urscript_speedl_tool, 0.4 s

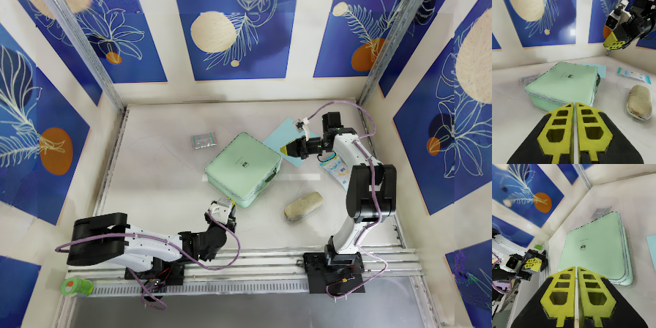R 115 786 516, -93 35 11, 32 66 68, 0. L -71 826 335, 33 18 93, 94 -2 -33, 0. Camera 971, -2 86 50, 100 2 0

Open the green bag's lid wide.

speedl(in_tool([-0.143, -0.068, 0.025, -0.12, 0.20, -1.07]), a=5) # right
rq_move(255) # right
speedl(in_tool([0.001, 0.000, -0.001, 0.00, 0.00, 0.01]), a=5) # left
rq_move(255) # left
